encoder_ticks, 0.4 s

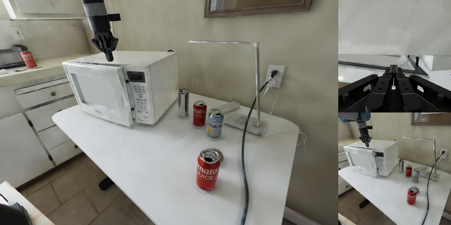R joints -171 -82 89 -102 -89 -7, 540 226 345, 9 4 -100, 28 -96 -1, 1. Camera 153 -425 455, 66 56 -50, 62 -78 -5
101,1113,3065,882,1039,1966,1

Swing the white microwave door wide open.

125,1141,3038,896,1029,1996,0
